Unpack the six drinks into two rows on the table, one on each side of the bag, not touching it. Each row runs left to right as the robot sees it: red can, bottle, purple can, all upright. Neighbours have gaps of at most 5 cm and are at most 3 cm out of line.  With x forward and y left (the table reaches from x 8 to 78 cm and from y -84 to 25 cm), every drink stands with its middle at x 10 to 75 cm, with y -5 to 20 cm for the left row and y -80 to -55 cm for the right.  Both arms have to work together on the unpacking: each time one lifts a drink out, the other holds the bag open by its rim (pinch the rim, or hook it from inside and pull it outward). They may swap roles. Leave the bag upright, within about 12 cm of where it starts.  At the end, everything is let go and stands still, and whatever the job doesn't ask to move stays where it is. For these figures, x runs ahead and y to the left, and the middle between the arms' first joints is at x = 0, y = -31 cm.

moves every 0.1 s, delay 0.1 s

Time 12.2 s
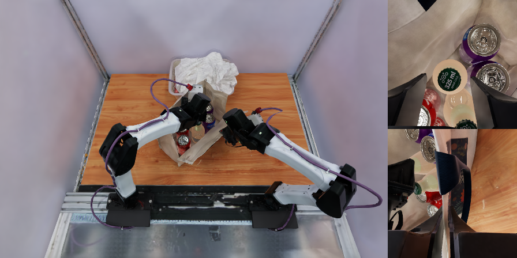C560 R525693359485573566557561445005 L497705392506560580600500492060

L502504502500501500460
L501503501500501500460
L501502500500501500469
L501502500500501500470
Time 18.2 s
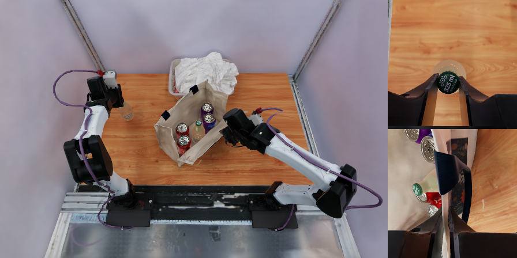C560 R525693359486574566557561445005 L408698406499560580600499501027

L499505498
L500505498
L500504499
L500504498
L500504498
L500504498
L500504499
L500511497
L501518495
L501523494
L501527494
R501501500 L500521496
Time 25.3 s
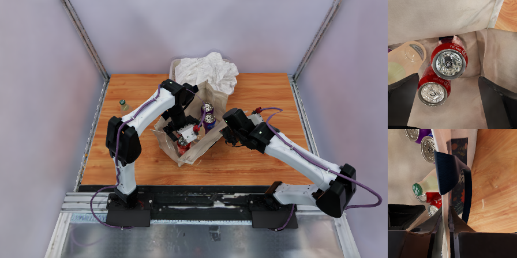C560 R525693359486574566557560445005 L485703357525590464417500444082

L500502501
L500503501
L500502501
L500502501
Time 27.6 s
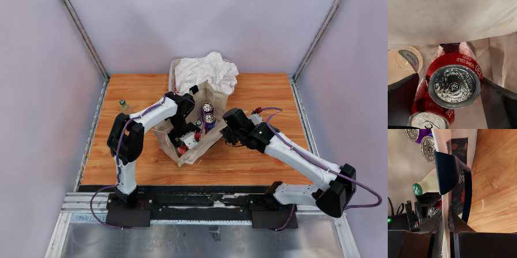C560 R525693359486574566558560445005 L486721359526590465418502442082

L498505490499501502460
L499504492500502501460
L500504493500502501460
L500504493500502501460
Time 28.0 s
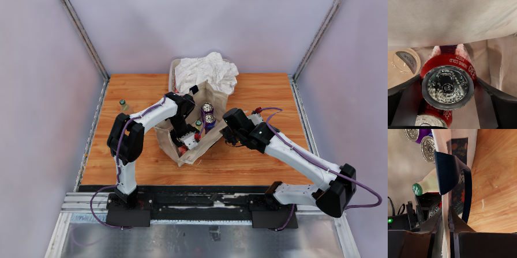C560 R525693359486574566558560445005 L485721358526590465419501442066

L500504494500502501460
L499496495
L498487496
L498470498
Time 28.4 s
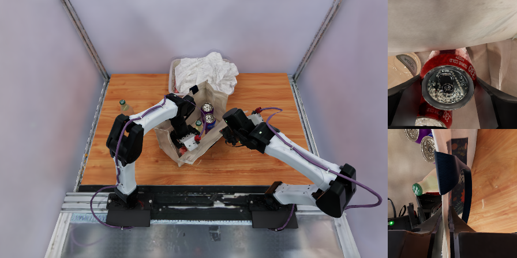C560 R525693359486574566558560445005 L486721357526590465418501443066

L497453498499499501490
L496428499500489498490
L494412501501479495490
L489403499501468492490
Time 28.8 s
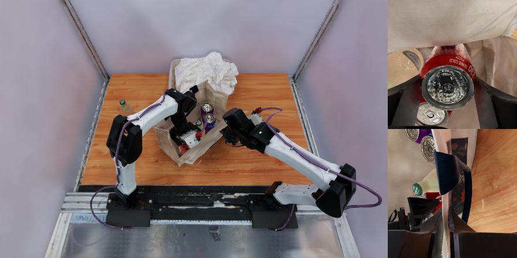C560 R525693359486574566558560445005 L486713357525590465419500441066

L487394496502461488490
L486393496503456486490
L488397496503455485490
L491406498503454484490
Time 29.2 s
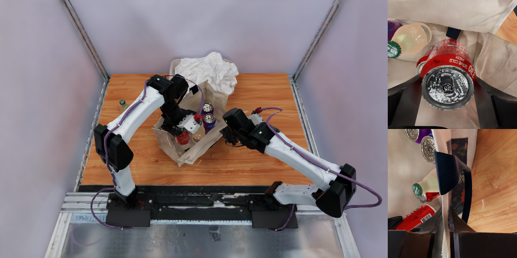C560 R525693359486574566558560445005 L483688358539590480443507418066

L493413500503454483490
L492419504504454483490
L490421509507454483490
L483426515510453484490
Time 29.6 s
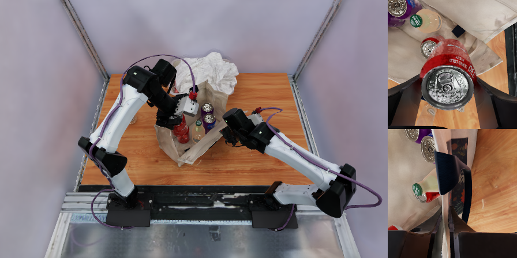C560 R525693359486574566558560445005 L480668357550586499482510402066

L475432518512452486490
L463442522511451488490
L454448526512452489490
L441461531510453491490
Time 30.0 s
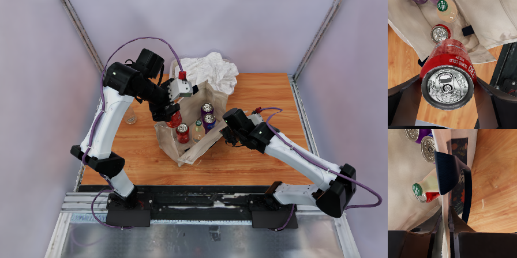C560 R525693359486574566558560445005 L474655359550584522525511404066

L432470534509454493490
L424482535508458495490
L421492534506462497490
L421503533504468499490
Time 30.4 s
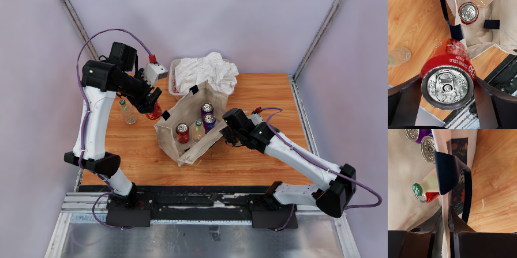C560 R525693359486574566558560445005 L453654366536585539565507425066

L424509536504473501490
L427515540505478502490
L429520546505481503490
L430527553506485504490
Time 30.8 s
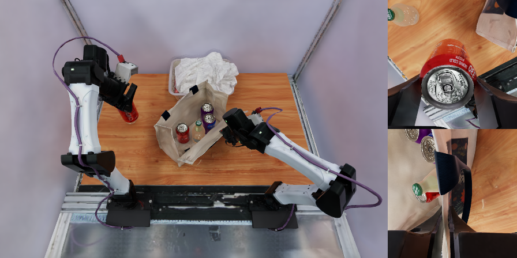C560 R525693359486574566558560445005 L429662370522590538586500449066

L430531557507487505490
L431534558508488506490
L431535559509488507490
L434538560510489507490
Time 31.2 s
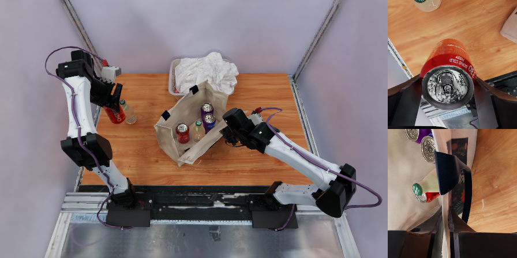C560 R525693359486574566558560445005 L410678379516593532594496466066

L436542561511490506490
L442542560512490505490
L447541559512491505490
L455535554513492505490
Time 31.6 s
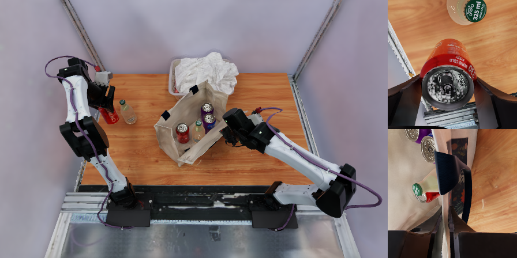C560 R525693359486574566558560445005 L396696390513595530597494476066

L461531550514492504490
L468525542514493504490
L471520537514494504490
L475512532514496504490
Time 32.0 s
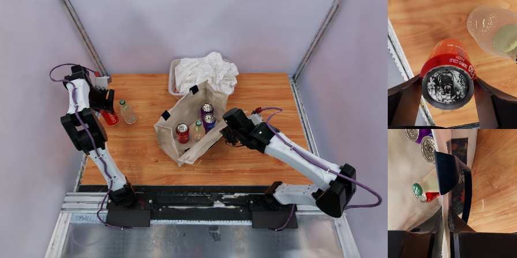C560 R525693359486574566558560445005 L389712398512594531598493482066

L478507529513497504490
L480498526513497504490
L482491525513498504490
L482487523512498504490
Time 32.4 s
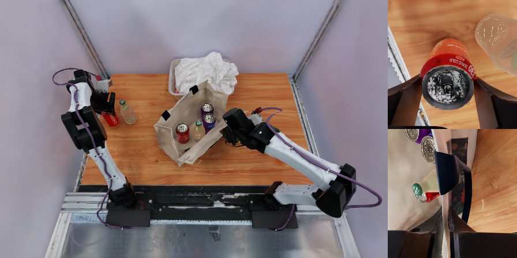C560 R525693359486574566558560445005 L388719400511594532598494484066

L483485522512498504490
L483485521511498504490
L484485520511498504490
L485486519511498504490
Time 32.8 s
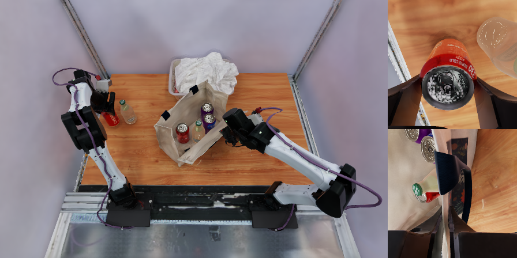C560 R525693359486574566558560445005 L387719401510594534599495484066

L488486517509499503490
L493487514507500502490
L497489510505501501490
L500492507504501501490
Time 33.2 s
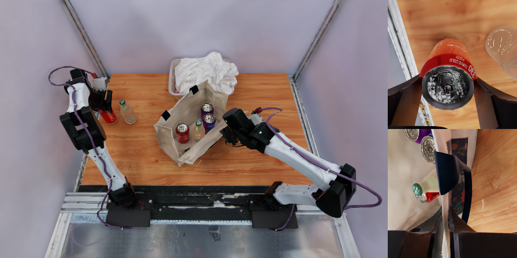C560 R525693359486574566558560445005 L383717404507592540599498486066

L501496503
L501498500
L502499498
L502499498
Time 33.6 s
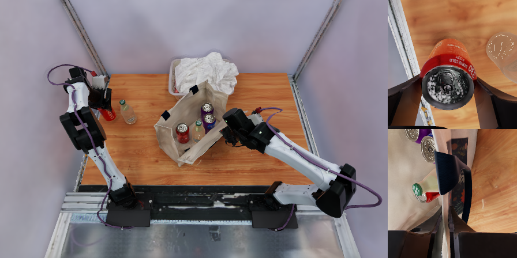C560 R525693359486574566558560445005 L383716406507591542599499485066

L502499498
L501499498
L501499498
L501499498
L501499498
L501499498
L501499498
L501499498
L500498499
L500497500
L500496500
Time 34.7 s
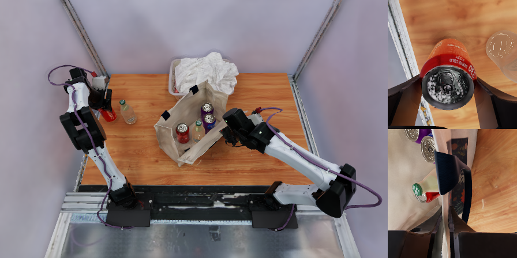C560 R525693359486574566558560445005 L383717405507591541599499485066

L500497500
L500498500
hold
hold
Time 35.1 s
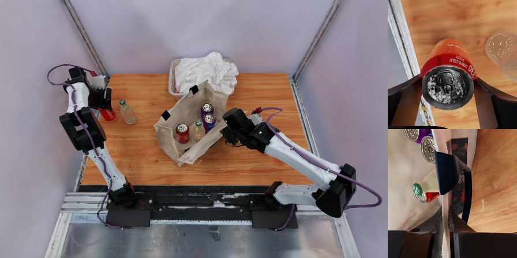C560 R525693359486574566558560445005 L383715405507590542599499485066

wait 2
L501508499
L502514498
L503520498
L502521499
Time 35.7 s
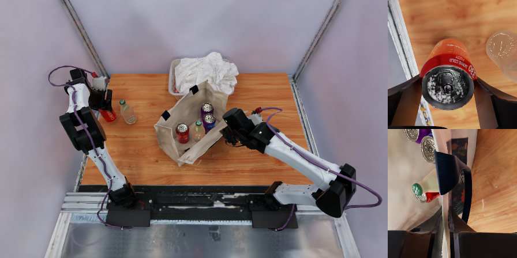C560 R525693359486574566558560445005 L384718404507591541599499485066

L500516502
L499512504
L499512503
L500512501
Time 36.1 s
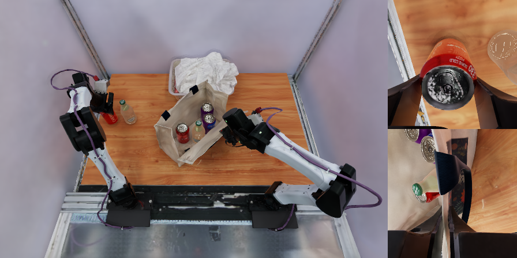C560 R525693359486574566558560445005 L384721404507590543599500485066

L500511500498500499515
L501511498497500499515
L501511498497500499514
L501512497496499499500
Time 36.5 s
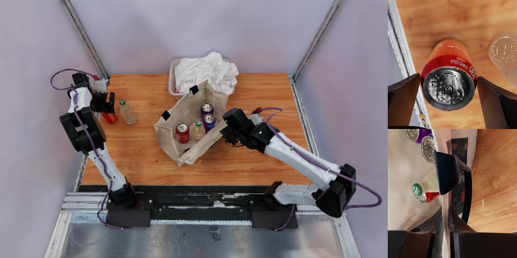C560 R525693359486574566558560445005 L384721405506589545599501485079

L502512496496499499500
L502512495496499499500
L502512496496500499500
L501500491496500499500
L500488485496499499500
L506467477497499500500
L511444472499498501500
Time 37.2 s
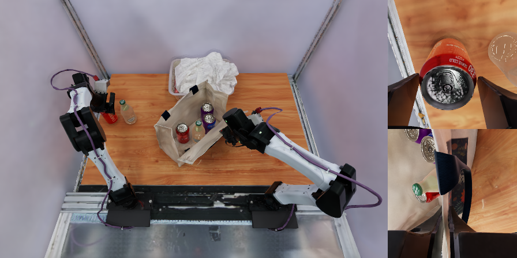C560 R525693359486574566558560445005 L384721404507590543599499485079

L526424468502496503500
L536412466505494504500
L551416467506494504500
L561429465504493502500
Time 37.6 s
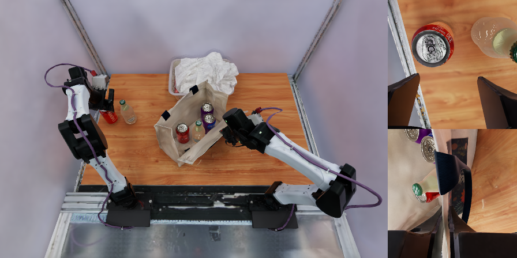C560 R525693359486574566558560445005 L392703397505589546599502487079

L565446464501492500500
L566457464499491499500
L567464466499490498500
L567464468500490498500
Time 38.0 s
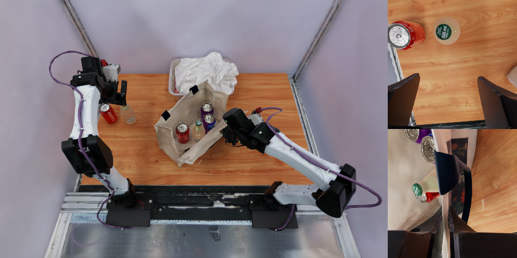C560 R525693359486574566558560445005 L415683390504585552599503487079

L567463471502489499500
L567460474505488499500
L567461478507488500500
L567463479508487500500
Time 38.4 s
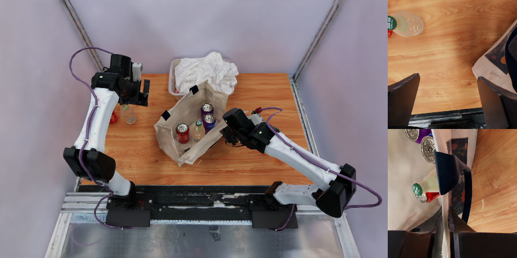C560 R525693359486574566558560445005 L441675383507585553599501486079

L566469483509487500500
L566477488508486500500
L568492495507486501500
L569502500507486502500
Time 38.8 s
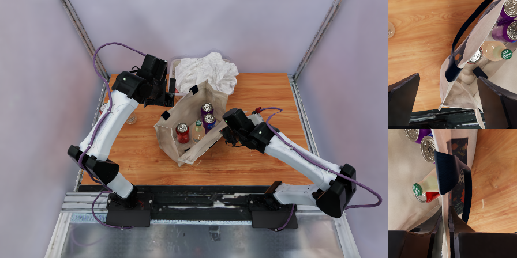C560 R525693359486574566558560445005 L468665376509580560599499486079

L567514508508487502500
L564520514509488502500
L555531527510489500500
L552538539511490498500
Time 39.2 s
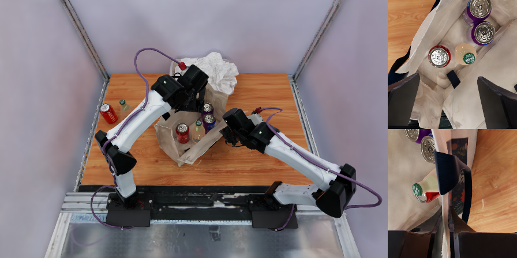C560 R525693359486574566558560445005 L493673375505579561599502489079

L544545549511491497500
L538552555509492497500
L530554556506493498500
L524552554504494499500
